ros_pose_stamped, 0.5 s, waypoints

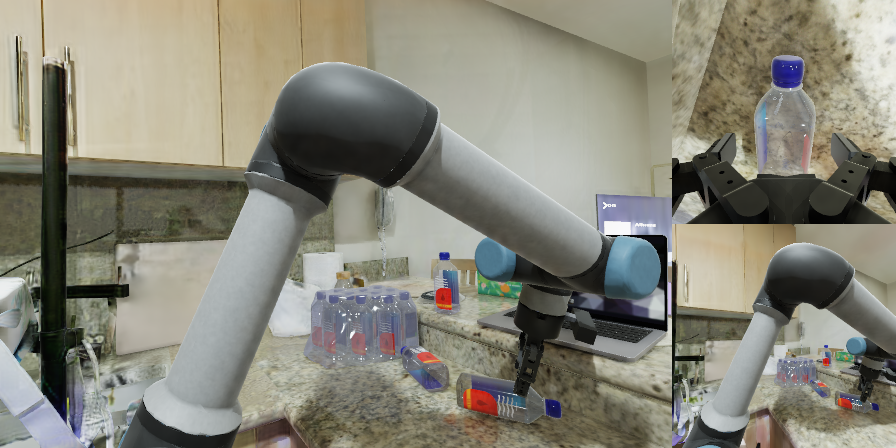R 627 -137 78, 8 28 -96, -98 -16 -12, 85. Camera -89 -277 383, 77 64 2, 64 -77 -4
pose: {position: {x: 0.6269, y: -0.1371, z: 0.0780}, orientation: {x: -0.758, y: 0.636, z: 0.061, w: 0.131}}
gripper: {position: 0.0850}

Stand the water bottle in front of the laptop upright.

pose: {position: {x: 0.6295, y: -0.1326, z: 0.0304}, orientation: {x: -0.756, y: 0.638, z: 0.060, w: 0.132}}
